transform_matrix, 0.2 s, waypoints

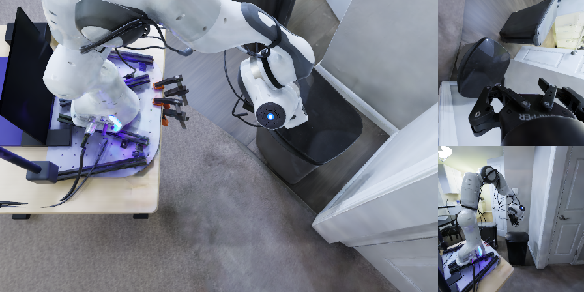R 563 33 160, 32 63 -71, 21 68 70, 88. Camera 336 -501 1206, 0 30 -96, 100 -1 0
matrix: -0.925 0.213 0.316 0.563 0.372 0.680 0.631 0.033 -0.080 0.701 -0.708 0.160; gripper: 0.088

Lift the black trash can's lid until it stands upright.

matrix: -0.828 0.304 0.471 0.572 0.555 0.562 0.612 -0.013 -0.079 0.769 -0.635 0.071
